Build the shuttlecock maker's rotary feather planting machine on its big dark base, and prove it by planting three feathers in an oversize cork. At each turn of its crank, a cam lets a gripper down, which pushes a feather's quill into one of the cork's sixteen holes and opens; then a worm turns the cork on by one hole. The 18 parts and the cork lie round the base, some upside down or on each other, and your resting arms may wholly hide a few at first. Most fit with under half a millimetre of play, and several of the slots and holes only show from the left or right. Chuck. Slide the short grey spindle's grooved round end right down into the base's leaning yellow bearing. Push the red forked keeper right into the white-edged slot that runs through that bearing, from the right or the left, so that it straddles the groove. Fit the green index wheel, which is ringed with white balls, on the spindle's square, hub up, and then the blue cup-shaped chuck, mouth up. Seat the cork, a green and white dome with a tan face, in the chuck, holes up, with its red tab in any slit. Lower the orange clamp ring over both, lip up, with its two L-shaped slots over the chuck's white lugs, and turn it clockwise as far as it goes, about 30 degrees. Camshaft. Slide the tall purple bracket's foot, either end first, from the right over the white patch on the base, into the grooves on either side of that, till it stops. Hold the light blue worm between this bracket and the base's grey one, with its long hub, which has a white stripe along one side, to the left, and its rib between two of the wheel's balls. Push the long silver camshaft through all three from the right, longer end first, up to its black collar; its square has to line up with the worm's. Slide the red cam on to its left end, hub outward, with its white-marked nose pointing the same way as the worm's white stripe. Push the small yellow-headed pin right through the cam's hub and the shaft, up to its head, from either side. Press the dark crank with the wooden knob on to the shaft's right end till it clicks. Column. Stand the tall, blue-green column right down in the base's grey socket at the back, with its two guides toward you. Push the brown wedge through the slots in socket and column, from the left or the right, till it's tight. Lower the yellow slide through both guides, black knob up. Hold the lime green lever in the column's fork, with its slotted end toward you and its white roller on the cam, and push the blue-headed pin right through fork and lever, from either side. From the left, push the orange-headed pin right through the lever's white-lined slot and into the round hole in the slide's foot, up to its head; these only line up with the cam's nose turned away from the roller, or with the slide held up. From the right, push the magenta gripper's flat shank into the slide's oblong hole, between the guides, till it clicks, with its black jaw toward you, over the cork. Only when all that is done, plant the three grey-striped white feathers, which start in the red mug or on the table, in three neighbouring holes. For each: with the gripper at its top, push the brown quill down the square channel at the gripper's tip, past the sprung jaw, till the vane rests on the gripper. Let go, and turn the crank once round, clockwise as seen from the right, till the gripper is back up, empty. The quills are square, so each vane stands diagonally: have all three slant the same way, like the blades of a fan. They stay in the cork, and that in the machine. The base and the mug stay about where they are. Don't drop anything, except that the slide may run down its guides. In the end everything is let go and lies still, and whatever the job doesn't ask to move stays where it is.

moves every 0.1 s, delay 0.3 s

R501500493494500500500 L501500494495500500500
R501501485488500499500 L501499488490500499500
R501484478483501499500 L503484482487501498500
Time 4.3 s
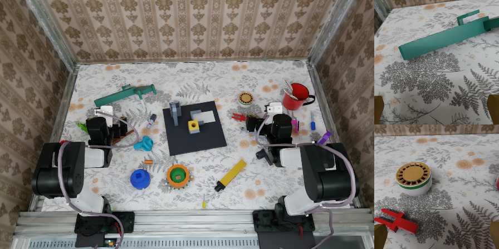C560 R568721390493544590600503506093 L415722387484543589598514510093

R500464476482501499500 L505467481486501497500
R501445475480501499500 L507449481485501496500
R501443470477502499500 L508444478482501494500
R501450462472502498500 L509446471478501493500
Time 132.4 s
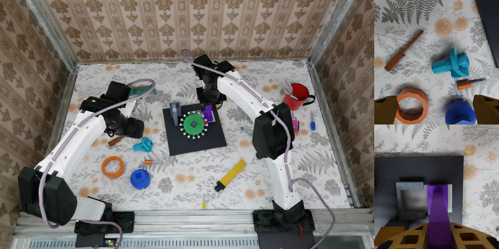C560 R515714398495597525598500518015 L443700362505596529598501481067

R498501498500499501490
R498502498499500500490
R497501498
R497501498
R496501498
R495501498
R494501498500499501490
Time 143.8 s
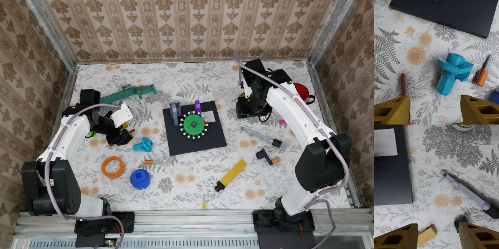C560 R549700374495598521599502513036 L442709364551582527548499412044

R529506476505500500500 L505508496516516491500
R519502486505499500500 L504510494519517491500
R509498494506497500500 L503512494522517490500
R503496500506497500500 L503517490519514490500
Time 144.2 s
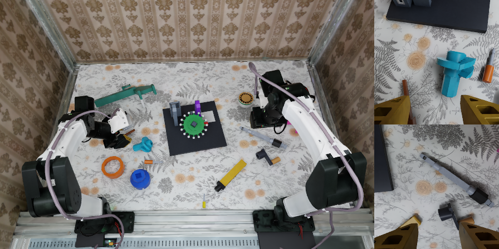C560 R560703366496598521600502509036 L441712363558576529537508407044

R503496500505497500500 L504518489515511491500
R503496499505498500500 L506515490512509492500
R503496498505498500500 L506511492510507493500
R503496498504498500500 L508510493507505494500
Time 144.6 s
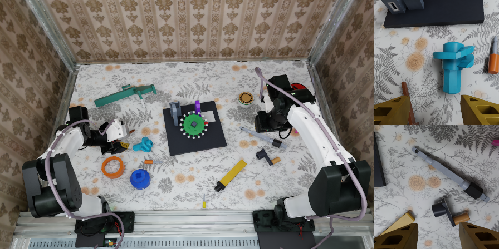C560 R563704364496597522600502509036 L439718361565568533527520406044

R502497500 L509509494504504494500
R501499501 L510509493501503495500
L511509493499502495500
L511509491499502495500
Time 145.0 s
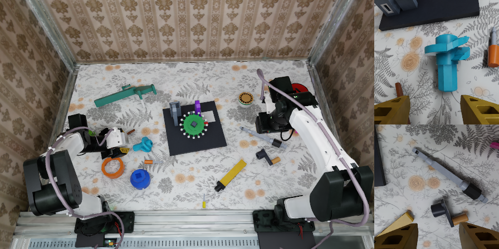C560 R564703363496597526599502511036 L438722359568564535523527406044

L511510491498502495500
L510509491497501495500
L510506492497501495500
L510504492498502495500
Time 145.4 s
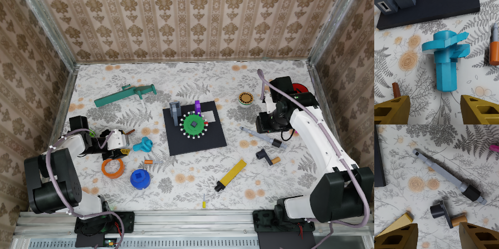C560 R564703364495596526599502512036 L439724359568564536523528407044

L510503492498502495500
L510503491497502495500
L510503491497502495500
L509502492498502495500
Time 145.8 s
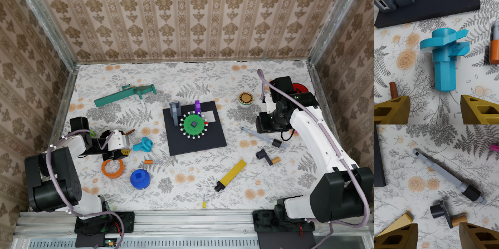C560 R564703364495596526599502512036 L439725359568564536523528407044

L507501495499501496500
L504499498
L502498500
hold
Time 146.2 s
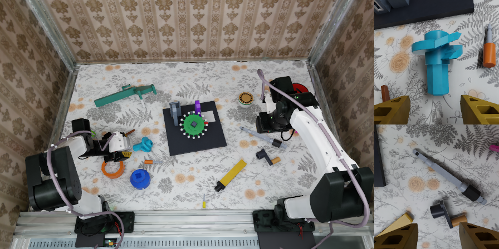C560 R564703364495596526599502512036 L440726357570563534523525406044

hold
hold
hold
L506504504499500500500
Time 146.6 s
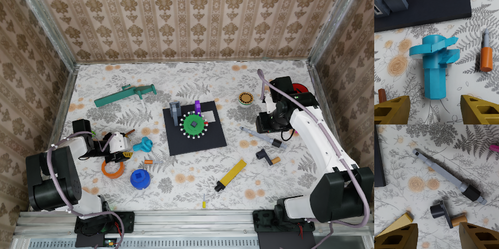C560 R564703364495596526599502512036 L441726357572561533523524406044

L511508506498500499500
L510509506
L505509505
L502506505
L503507505
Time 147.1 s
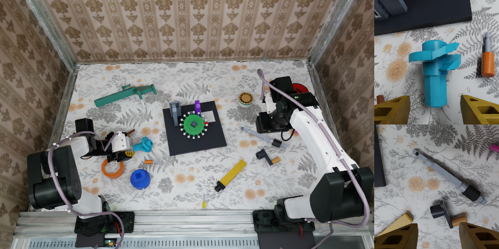C560 R564703364495596526599502512036 L444727358573561532522524405044

L505509505
L503508504
L502507505
L502507505
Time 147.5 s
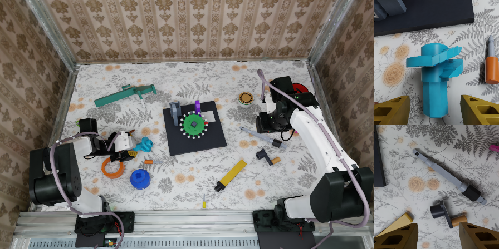C560 R564703364495596526599502512036 L446728359573560532523523405044

L502508504
L503509504
L503509505
L502508505
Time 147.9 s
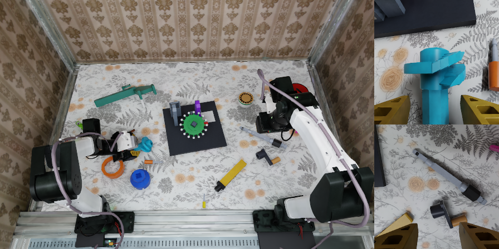C560 R564703364495596526599502512036 L448730360574559532523522405044

L499507504500498503500
L496506504500498503500
L495506503500498503500
L495506503500499503500
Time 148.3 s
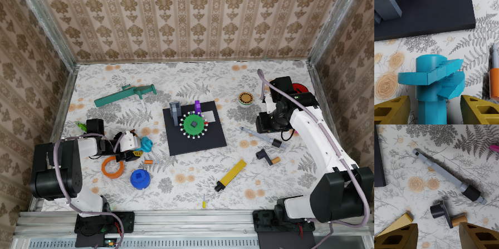C560 R564703364495596526599502512036 L450731360575559531522522405044

L495505503500499503500
L495505502500499503500
L496503503501499503500
L497501503501499503500
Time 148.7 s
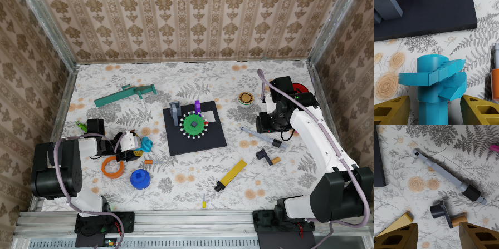C560 R564703364495596526599502512036 L450731360575559531523522405044

L498501502
L498500501
hold
hold
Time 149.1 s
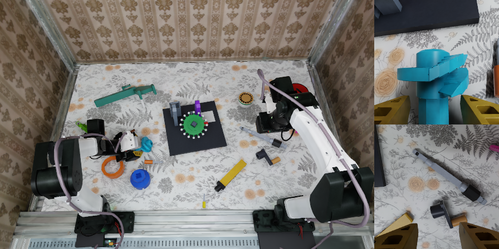C560 R564703364495596526599502512036 L449732360573560532523522405044

hold
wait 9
L500499500500500500460
L500499500500500500460
L500499500500500500476
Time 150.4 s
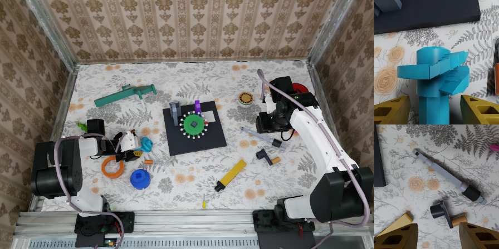C560 R564703364495596526599502512036 L449732361572561532523522405044

L500499500500500500475
L501499500500500500475
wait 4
L499490496497499500490
L498482491493498500490
L501469502488498501490
L505461515484498502490
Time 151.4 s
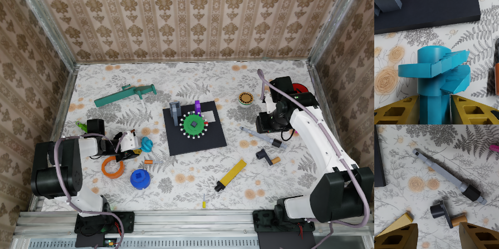C560 R564703364495596526599502512036 L449732361572561532523522405026

L510456528482498503490
L515457528480499504490
L519463523476498505490
L521468520474497507490
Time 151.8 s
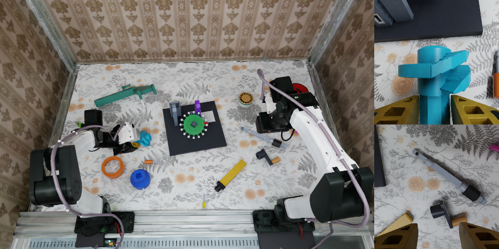C560 R564703364495596526599502512036 L449721365570564530523519405026

L525470517474497509490
L528470516475497510490
L533474514476497512490
L537478511477496514490
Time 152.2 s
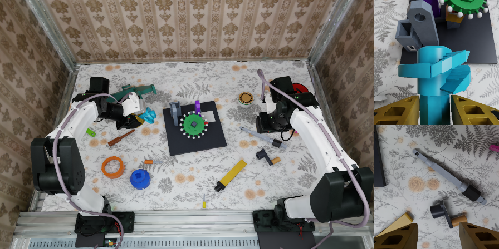C560 R564703364495596526599502512036 L456702378567570523522511403026

L538491508480497514490
L536503507484497513490
L533513507486497512490
L523517506489497510490
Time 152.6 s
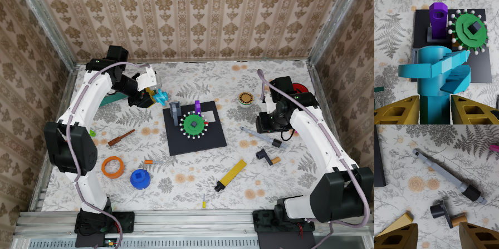C560 R564703363495596526599502512036 L469687388561578514520502402026

L522524509492498507490
L521529510495499505490
L523531512497500504490
L523530513498500503490
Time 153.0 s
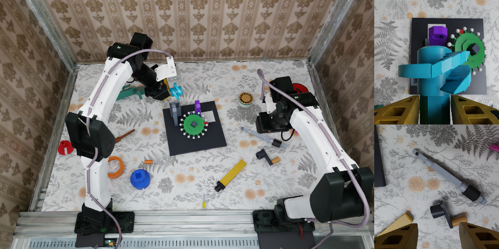C560 R564703363495596526599502512036 L480685391554584508520497402026

L521527514
L518523514502499500490
L515521513502499499490
L512522511
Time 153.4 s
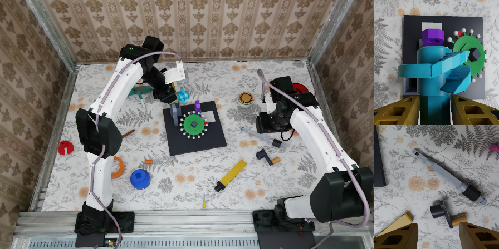C560 R564703363495596526599502512036 L486692391551586504519493402026

L510522508
L510521507
L509523505498500501490
L509522504
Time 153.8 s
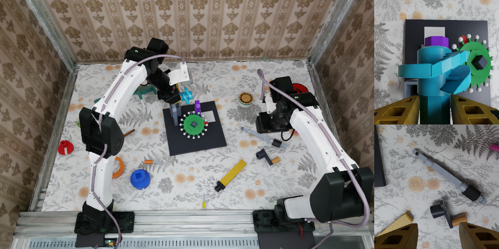C560 R564703363495596526599502512036 L489694393552586506519495402026

L509522504
L508522504
L507520504
L506516506
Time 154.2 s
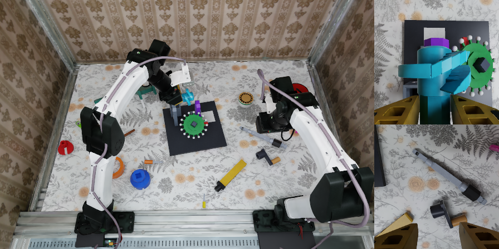C560 R564703363495596526599502512036 L490696393552585505518495402026

L506515506
L505515505
L505515505
L504515504
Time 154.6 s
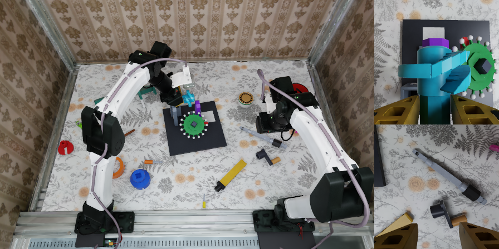C560 R564703363495596526599502512036 L491697392552586505518494402026

L503514503
L501511502
L500505501
hold
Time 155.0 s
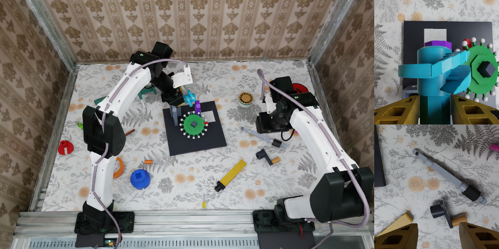C560 R564703363495596526599502512036 L492699393552586505519495402026

L500498500
L500498499
L500498499
L500498499
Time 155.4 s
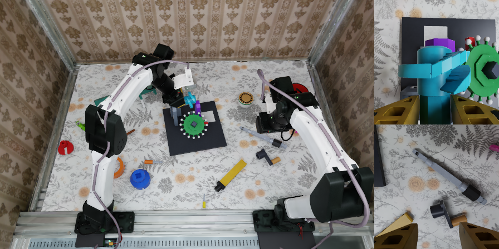C560 R564703363495596526599502512036 L492702394551586504519494402026

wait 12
L500499500
L500500500
L500501499
L500503499
L500503499
hold
L501497502
L501495503
L501495503
L500495502
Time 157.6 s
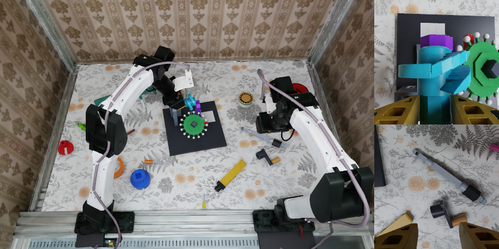C560 R564703363495596526599502512036 L492704393550587502519492402026

L500496502
L500496501
L500496501
L500495500
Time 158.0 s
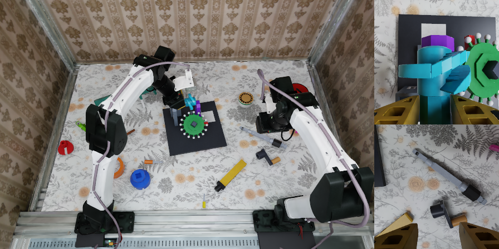C560 R564703363495596526599502512036 L492704393550586503519492402026

L499496500
L499496500
L499496500
L499497500
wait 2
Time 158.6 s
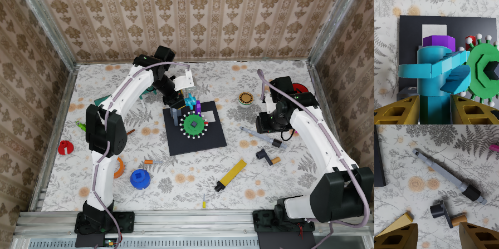C560 R564703363495596526599502512036 L492703393551586504519493402026

hold
hold
L500503500501501500490
L500505499502502501490
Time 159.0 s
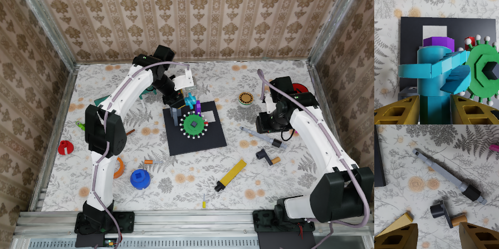C560 R564703363495596526599502512036 L492703393551586504519494402026

L500507499
L501507500
L502507500502501500490
L502508500
L502509499
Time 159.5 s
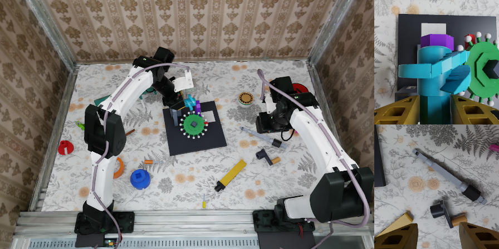C560 R564703363495596526599502512036 L492704393551586504519493402026

L502509499
L502508499
L502508499
L502505499
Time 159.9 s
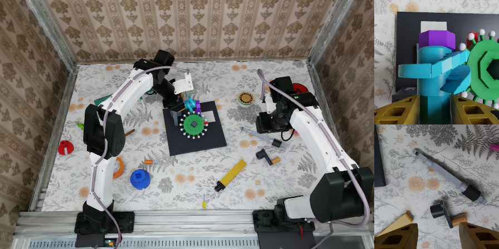C560 R564703363495596526599502512036 L492707392551586504519494402026

L502502499
hold
hold
hold
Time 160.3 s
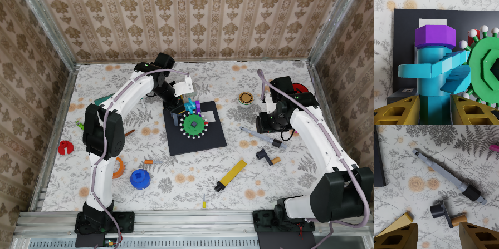C560 R564703363495596526599502512036 L492710392551586504519494402026

hold
hold
hold
hold
